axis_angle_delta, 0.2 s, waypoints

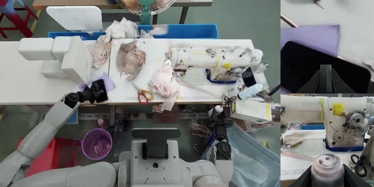R 335 -376 115, 99 -10 2, -10 -100 1, 42. L 490 321 32, 54 -52 -66, -76 -64 -11, 16. Camera 24 49 1002, 42 1 -91, 0 -100 -1

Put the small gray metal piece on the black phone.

right position: 0.0 0.0 -0.1; rotation: -0.52 0.18 0.84 0.1; gripper: 2.7
left position: 0.1 0.0 -0.5; rotation: 0.47 0.47 0.75 0.8; gripper: 2.8
